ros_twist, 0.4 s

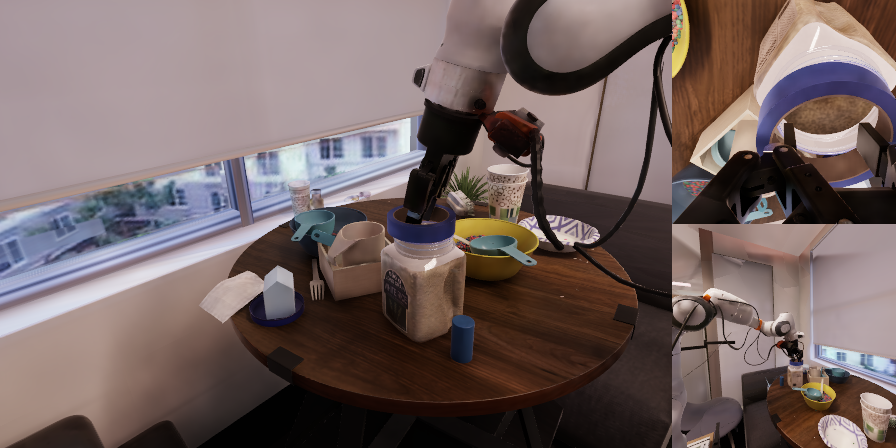R 617 171 170, 28 8 -96, -26 97 0, 49. Camera 303 626 393, 68 -63 -38, -70 -71 -7

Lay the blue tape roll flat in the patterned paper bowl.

twist: {linear: {x: -0.001, y: 0.000, z: 0.005}, angular: {x: 0.00, y: -0.01, z: 0.00}}
gripper: {position: 0.068}
